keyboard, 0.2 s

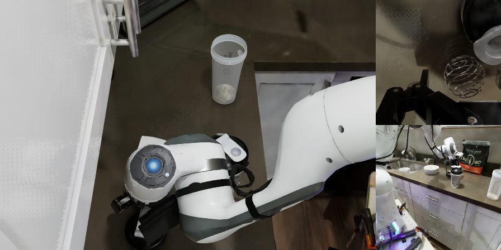R -107 878 453, -15 93 34, -81 8 -58, 87. Camera 906, 0 80 60, 100 0 0

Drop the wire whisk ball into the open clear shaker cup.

-
